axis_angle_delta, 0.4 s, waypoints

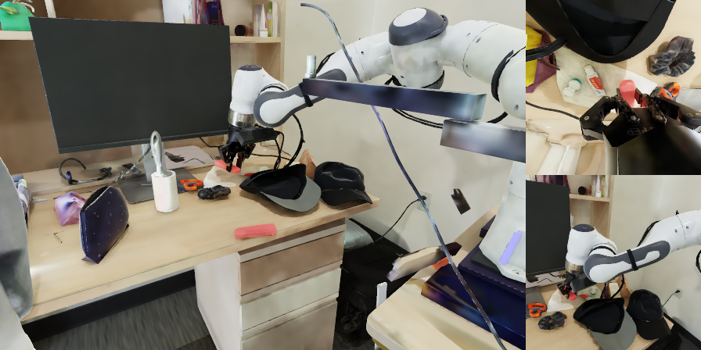R 782 142 62, 26 2 -97, 4 100 3, 35. Camera -75 752 446, 70 -61 -37, -65 -76 0

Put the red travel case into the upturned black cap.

position: -2.9 -1.0 4.1; rotation: -0.83 0.48 -0.29 1.9; gripper: 0.0
